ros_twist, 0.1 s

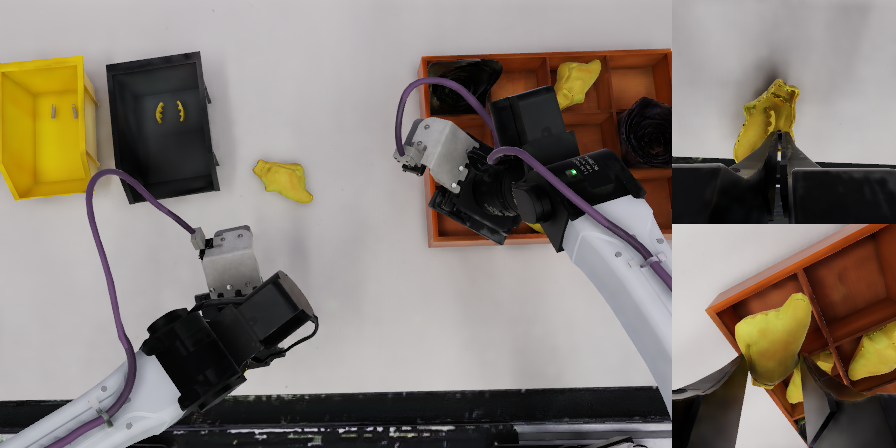R 332 -183 92, 21 32 -92, 91 -42 6, 43. L 171 90 54, 30 -3 -95, 18 -98 9, 4. Camera 155 -8 863, 19 0 -98, 0 -100 0

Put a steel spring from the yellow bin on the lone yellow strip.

right_twist: {linear: {x: 0.000, y: 0.000, z: 0.000}, angular: {x: 0.00, y: 0.00, z: 0.00}}
right_gripper: {position: 0.000}
left_twist: {linear: {x: -0.001, y: 0.003, z: -0.007}, angular: {x: 0.03, y: 0.05, z: 0.00}}
left_gripper: {position: 0.000}
